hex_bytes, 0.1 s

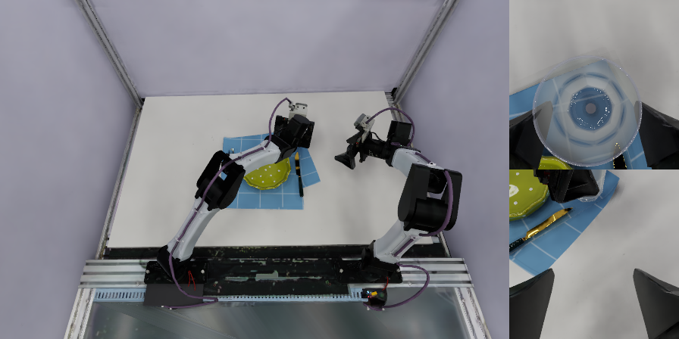R 294 845 567, -75 39 54, 59 2 81, 88. L 125 891 669, 21 51 84, 97 1 -25, 88. Camera 955, -3 87 50, 100 3 0

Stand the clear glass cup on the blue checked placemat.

80080080080080080000080E8017E9800800800000
